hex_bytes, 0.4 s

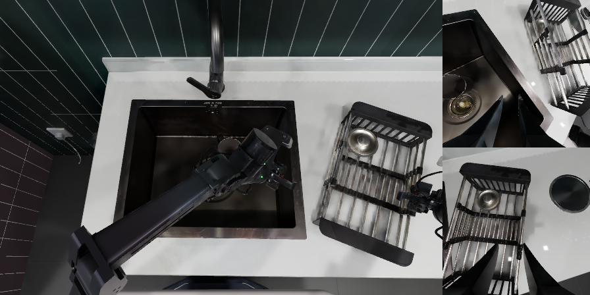R 435 615 139, 16 82 55, 96 0 -28, 42. L 128 686 215, 59 76 27, 73 -35 -59, 28. Camera 758, -1 93 37, 100 1 0

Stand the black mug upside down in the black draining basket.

81474376A86588975D7F17C0573849869760A15AC2
